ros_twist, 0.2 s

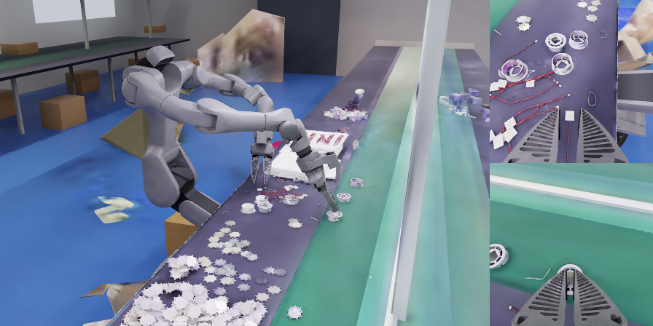R 722 -30 46, 48 12 -87, 24 -97 0, 12. L 371 134 40, 9 -47 -88, -98 -21 1, 34. Camera 967 -1663 813, -33 88 -34, 94 35 0

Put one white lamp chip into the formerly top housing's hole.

right_twist: {linear: {x: 0.000, y: 0.000, z: 0.000}, angular: {x: 0.00, y: 0.00, z: 0.00}}
right_gripper: {position: 0.009}
left_twist: {linear: {x: 0.007, y: 0.000, z: -0.016}, angular: {x: 0.00, y: -0.02, z: 0.00}}
left_gripper: {position: 0.034}
